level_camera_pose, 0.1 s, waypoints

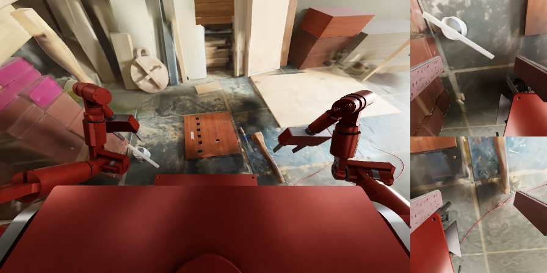R 412 543 257, -1 100 0, 100 1 -1, 94. L -404 541 327, 0 100 -2, 100 0 0, 94. Base. Camera 928, 0 85 53, 100 0 0
R603636314499600500600501499094 L399635332500600498600500500094 B500500500

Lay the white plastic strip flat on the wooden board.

B508495502
